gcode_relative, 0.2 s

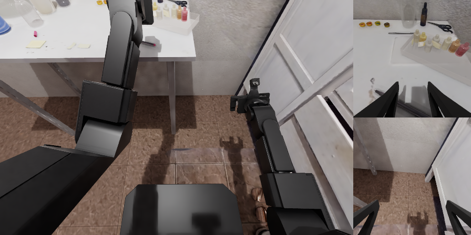R 614 -281 -179, 85 -10 -51, -2 -99 16, 99. L 753 140 89, 87 3 -49, 3 -100 0, 43. Base. Camera 217 22 321, 51 0 -86, -1 -100 0

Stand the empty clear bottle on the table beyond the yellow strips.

T2 G91 G1 X0.0 Y0.0 Z0.0 A0.0 B0.0 C0.0 S44.0
M100 (base) 9.2 -3.7 0.0
